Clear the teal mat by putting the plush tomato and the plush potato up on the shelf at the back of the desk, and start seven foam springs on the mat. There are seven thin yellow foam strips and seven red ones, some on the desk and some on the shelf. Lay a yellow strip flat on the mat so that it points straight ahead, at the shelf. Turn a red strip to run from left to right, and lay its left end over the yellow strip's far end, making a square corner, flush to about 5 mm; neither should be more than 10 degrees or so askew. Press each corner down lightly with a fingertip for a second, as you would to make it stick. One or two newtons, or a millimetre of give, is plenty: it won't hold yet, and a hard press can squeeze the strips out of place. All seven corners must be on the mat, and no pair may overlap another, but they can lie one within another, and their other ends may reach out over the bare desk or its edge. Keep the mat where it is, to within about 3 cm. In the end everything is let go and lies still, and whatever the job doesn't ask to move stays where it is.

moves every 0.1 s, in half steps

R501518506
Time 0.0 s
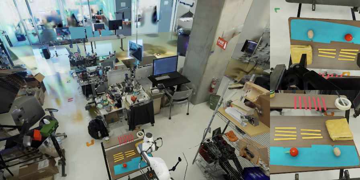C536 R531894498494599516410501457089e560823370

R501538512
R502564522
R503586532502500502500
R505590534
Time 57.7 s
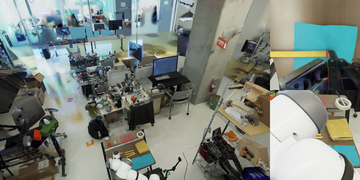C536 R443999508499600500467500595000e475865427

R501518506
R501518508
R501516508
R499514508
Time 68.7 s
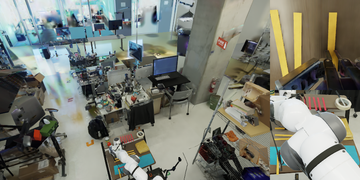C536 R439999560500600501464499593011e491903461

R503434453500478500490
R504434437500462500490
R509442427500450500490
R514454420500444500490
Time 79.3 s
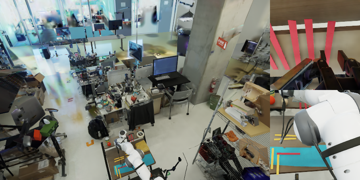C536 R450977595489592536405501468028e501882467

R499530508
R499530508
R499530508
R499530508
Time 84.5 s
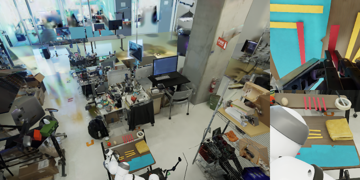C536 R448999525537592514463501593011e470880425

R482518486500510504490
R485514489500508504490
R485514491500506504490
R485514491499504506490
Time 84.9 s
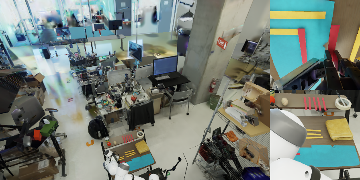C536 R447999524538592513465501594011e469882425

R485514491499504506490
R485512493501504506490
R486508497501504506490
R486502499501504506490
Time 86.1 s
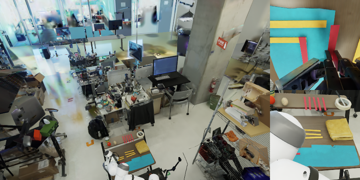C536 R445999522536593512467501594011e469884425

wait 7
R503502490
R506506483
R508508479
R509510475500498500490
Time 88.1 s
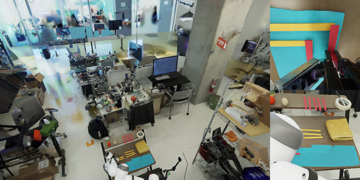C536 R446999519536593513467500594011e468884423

R503500490
R501500492
R502500496
hold
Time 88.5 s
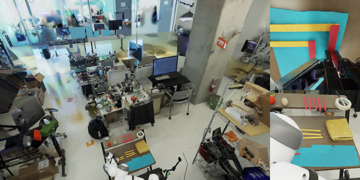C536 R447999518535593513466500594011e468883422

hold
hold
R500500502500498500514
R498500502500498500511
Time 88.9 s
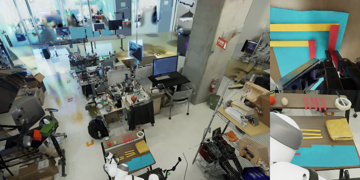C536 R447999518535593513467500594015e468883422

R498494502498498500511
R500490500
R494480499497500506500
R492472497495500513500
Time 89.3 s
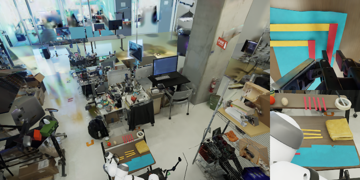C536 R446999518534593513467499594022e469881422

R481474494491498525500
R473478491485498534500
R469486487482498542500
R467490487481500546500
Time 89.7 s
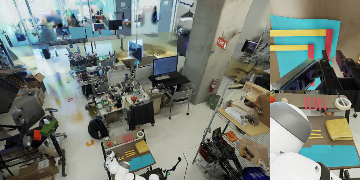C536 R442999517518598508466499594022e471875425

R465494488482500540478
R465494488485500532478
R465496488490498523480
R473500491493498515491
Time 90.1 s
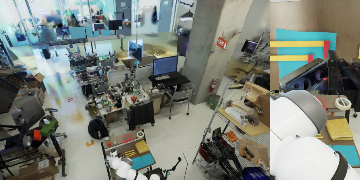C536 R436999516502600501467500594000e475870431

R481508492497498506500
R487514495
R490518499
R488520501
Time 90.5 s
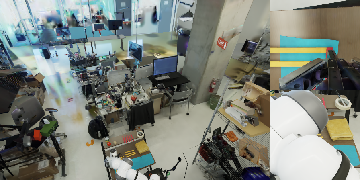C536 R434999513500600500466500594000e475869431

R493518507
R495520511
R497520512
R497522514
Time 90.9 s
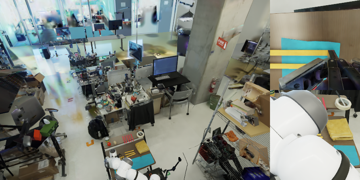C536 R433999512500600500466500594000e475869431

R500522516
R500522516
R500522516
R500522516
R500520516
R498518516
R495514515
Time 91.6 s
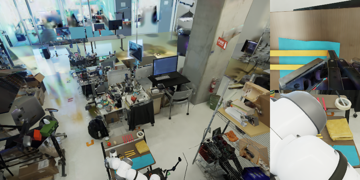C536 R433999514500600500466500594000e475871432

R495508509
R496502502
hold
R500496496
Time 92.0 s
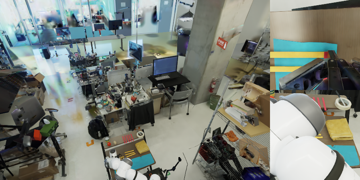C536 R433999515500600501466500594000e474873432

R502496496
R502496496
R502496496
R502496496
R502496496
R502496496
R502496496
R502496496
R502496496
R502496496
R502496496
R502496496
R502496498
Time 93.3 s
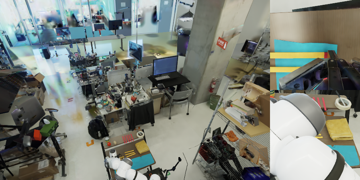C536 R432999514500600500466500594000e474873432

R504498498
R504498498
R504502498
R504504496
R506506495
R506506495
R506508495
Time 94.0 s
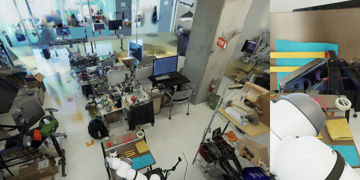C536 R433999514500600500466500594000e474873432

R504508496
R502508496
R502508496
R502508496
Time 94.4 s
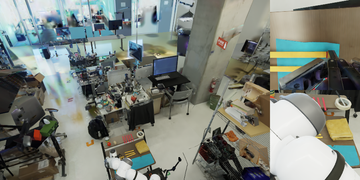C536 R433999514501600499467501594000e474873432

R500508498
R500506500
R498504504
R498504504
R498504504
R498504504
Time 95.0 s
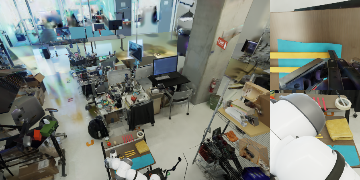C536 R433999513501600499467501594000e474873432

R498504504
R500504504
R500502504
hold
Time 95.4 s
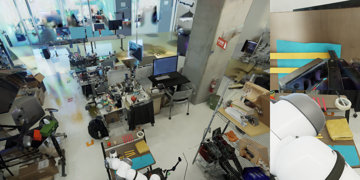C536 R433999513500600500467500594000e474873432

hold
hold
R500504502
R500504502
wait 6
R502502500
R502502498
hold
hold
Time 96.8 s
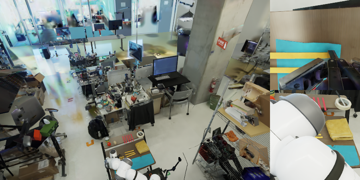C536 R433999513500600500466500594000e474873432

R506494495
R507486493
R509474493
R509462491
R512450497
R512438501
R523438526498498500523
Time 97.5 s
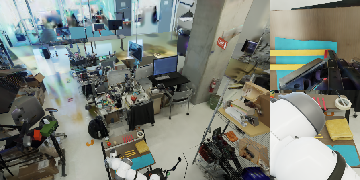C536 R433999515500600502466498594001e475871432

R535440547496496500523
R534454537494496499520
R537466548492496499510
R534472559492494499500
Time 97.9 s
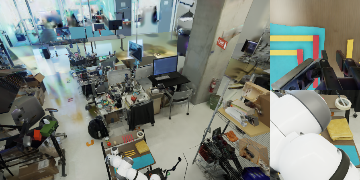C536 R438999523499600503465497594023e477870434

R530476561494492499500
R531488571494492497500
R529502571494492497500
R524510560494494497500
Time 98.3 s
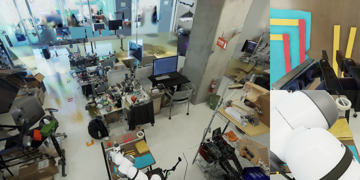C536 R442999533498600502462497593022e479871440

R516526543495496494500
R507534525495496494500
R499530512496496496500
R496526504494496497500
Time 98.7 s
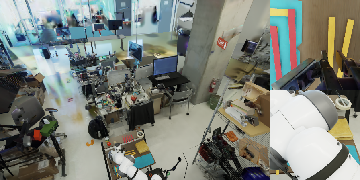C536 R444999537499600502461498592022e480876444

R496520504496498496500
R496514504
R498512504
R498512502
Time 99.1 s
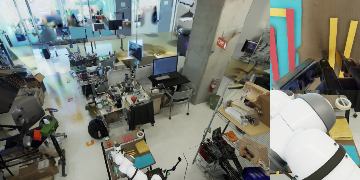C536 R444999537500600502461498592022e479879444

R498510504
R498508504
R496506504
R496506504
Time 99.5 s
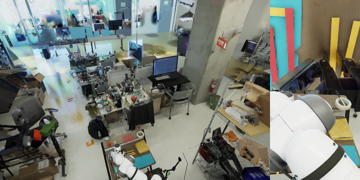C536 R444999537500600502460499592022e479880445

R496504504e512502519
R496504504e512502519
R499502506
R499504506
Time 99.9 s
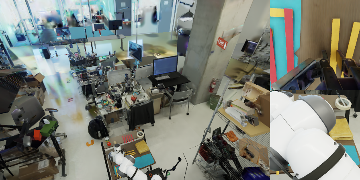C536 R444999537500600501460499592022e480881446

R500506504
R500506502
R500506502
R500506502
R500506502
R500506502
R500506502
R500506502
R500506502
R500496502
R500488502
R500480502
R502472502
R497474506
R495474511
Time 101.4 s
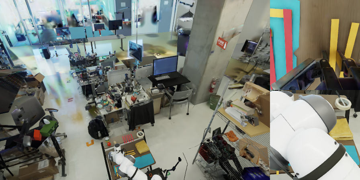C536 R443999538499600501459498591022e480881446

R495478511498502498500
R499484508
R504490502
R506496497496502498500
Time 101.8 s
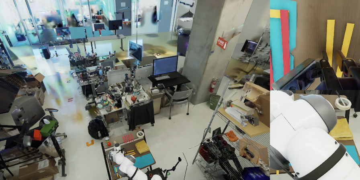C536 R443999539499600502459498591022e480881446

R506500495496502496500
R506502495496502496500
R508502495
R506500497
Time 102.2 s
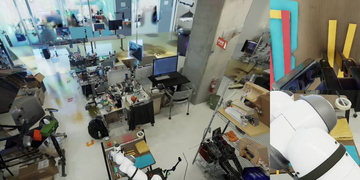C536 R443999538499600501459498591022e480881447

R506498499
R506496499
R504494502
R504494502
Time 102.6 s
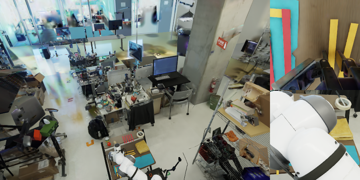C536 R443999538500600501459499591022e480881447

R502494500
R500494500
R500494496
R499494494
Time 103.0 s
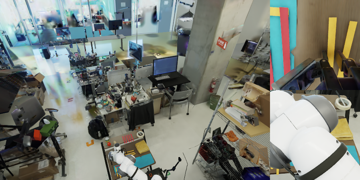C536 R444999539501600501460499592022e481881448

R499494494
R499494494
R500496496
R500496498
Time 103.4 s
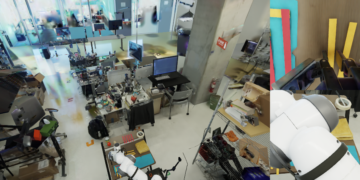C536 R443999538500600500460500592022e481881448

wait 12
R502502498
R500504500
R500506500
R498508500
R498510502
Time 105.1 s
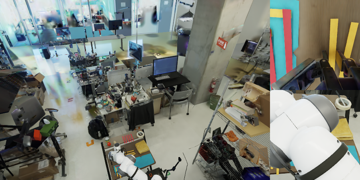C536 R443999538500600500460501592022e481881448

R498512504
R500510504
R501510506
R501508506
R499508506
R499508506
R499508506
R499508506
R499508506
R499506506
R499506508
R499506506
R499506506
R499506506
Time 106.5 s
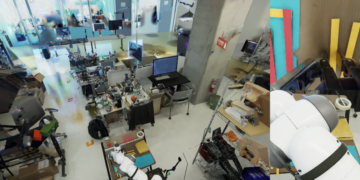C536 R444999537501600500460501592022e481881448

R497502506
R496502504
R498502504
R500502502500500502477
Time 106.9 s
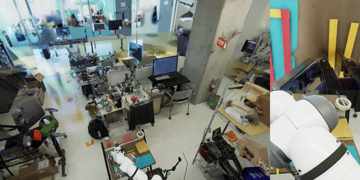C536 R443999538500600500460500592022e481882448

R500502502500500502477
R500502500500500500480
R502502496498500500488
R503482494498500500489
R507462491498500500489
R526448481498490500490
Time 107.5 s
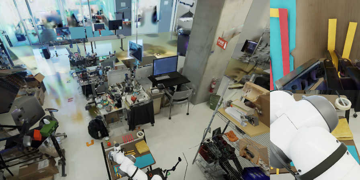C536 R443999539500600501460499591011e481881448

R545434469498480500490
R560430458498464500490
R569432445498454500490
R572440436496446500490
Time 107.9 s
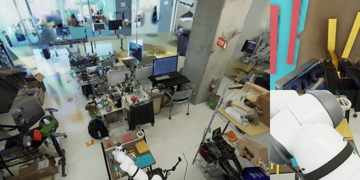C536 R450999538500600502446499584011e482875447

R571450428496444500490
R569456427496442500490
R567460427496442502490
R567462429494440503490
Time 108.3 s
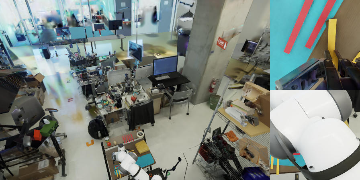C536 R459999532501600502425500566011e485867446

R569462431494440503490
R569462433496440502490
R568462435496440502490
R568462433496440502490
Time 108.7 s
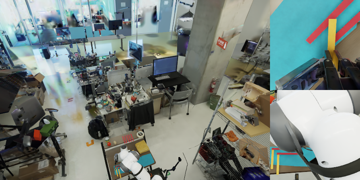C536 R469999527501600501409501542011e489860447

R566462433496440502490
R566462435496442504490
R566464435496442504490e568422501
R568464437496440504490
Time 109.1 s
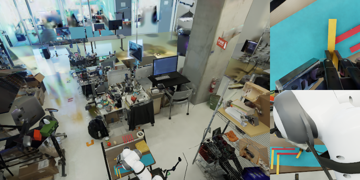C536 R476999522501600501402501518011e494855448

R568464437496440502490
R568466439498440502490
R566468439498440502490
R568474437498444502490
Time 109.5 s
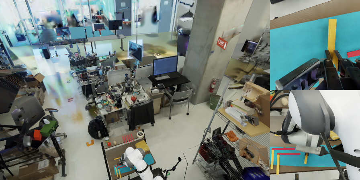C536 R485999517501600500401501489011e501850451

R566478439498450502490
R553476448498462502490
R542484456498476502490
R530490463500486502490
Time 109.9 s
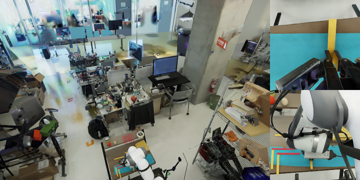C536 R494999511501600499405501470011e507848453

R525494467500490502490
R521496470500494502490
R518498476
R514500482
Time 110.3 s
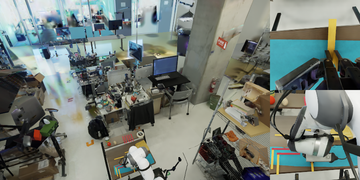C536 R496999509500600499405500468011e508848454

R511498485
R509500487
R507500487
R507502489
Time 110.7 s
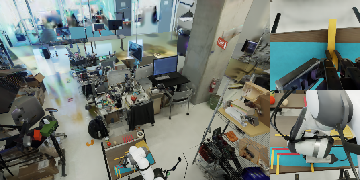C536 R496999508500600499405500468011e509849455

R507502491
R507498493
R507494493
R506492495
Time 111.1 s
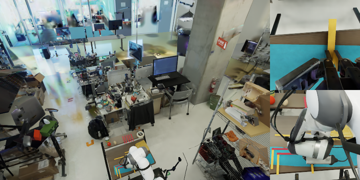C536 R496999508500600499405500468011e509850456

R504490496
R504490496
R503490494
R503490494
